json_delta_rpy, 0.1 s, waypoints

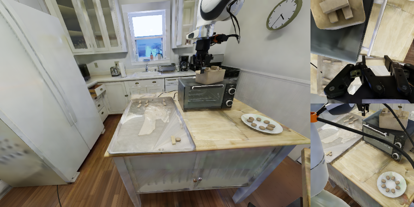R 609 -107 310, -1 0 -100, -91 41 1, 47. Camera 298 483 428, 71 -53 -47, -63 -78 -7

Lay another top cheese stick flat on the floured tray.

{"arm": {"position": {"x": -6.0, "y": 56.3, "z": -50.0}, "rotation": {"roll": 0.2, "pitch": -0.7, "yaw": -3.3}, "grip": 0.09}}
